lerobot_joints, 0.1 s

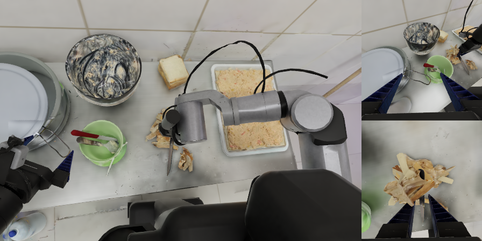R joints -110 -21 95 -92 -96 66 12, 299 60 43, 10 -2 -99, -14 -99 0, 36. L joints 66 49 70 -130 126 53 137, 238 411 236, 74 -32 -59, -39 -92 1, 103. Camera 152 213 860, 23 -21 -95, -5 -98 21
{"right_j1.pos": -110.0, "right_j2.pos": -21.3, "right_j3.pos": 95.4, "right_j4.pos": -92.2, "right_j5.pos": -95.9, "right_j6.pos": 65.6, "right_j7.pos": 12.3, "right_grip.pos": 34, "left_j1.pos": 66.0, "left_j2.pos": 49.5, "left_j3.pos": 69.6, "left_j4.pos": -130.5, "left_j5.pos": 126.5, "left_j6.pos": 53.3, "left_j7.pos": 136.6, "left_grip.pos": 100}

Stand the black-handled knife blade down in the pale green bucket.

{"right_j1.pos": -108.8, "right_j2.pos": -20.8, "right_j3.pos": 95.9, "right_j4.pos": -91.6, "right_j5.pos": -94.8, "right_j6.pos": 64.9, "right_j7.pos": 12.5, "right_grip.pos": 30, "left_j1.pos": 66.0, "left_j2.pos": 49.5, "left_j3.pos": 69.6, "left_j4.pos": -130.5, "left_j5.pos": 126.5, "left_j6.pos": 53.3, "left_j7.pos": 136.6, "left_grip.pos": 100}
